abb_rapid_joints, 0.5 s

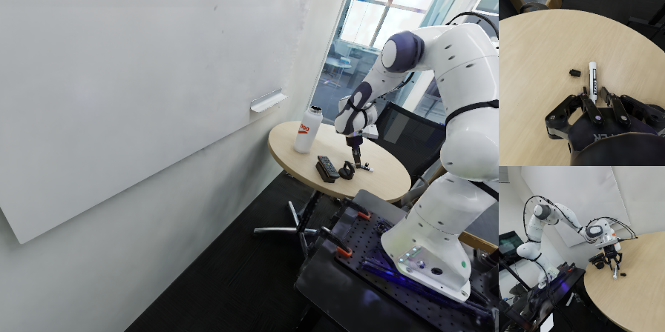R joints -31 49 -24 -105 -18 139 -54, 522 269 18, 17 -49 -85, -95 -32 0, 39. Camera -687 171 581, 72 43 -55, 60 -77 19
MoveAbsJ [-31.2,49.5,-23.9,-105.0,-17.6,138.6,-53.5], vmax, fine, tool0;
g_MoveTo 39.1;

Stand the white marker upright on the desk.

MoveAbsJ [-32.0,49.3,-23.3,-104.9,-17.5,138.5,-53.7], vmax, fine, tool0;
g_MoveTo 39.0;
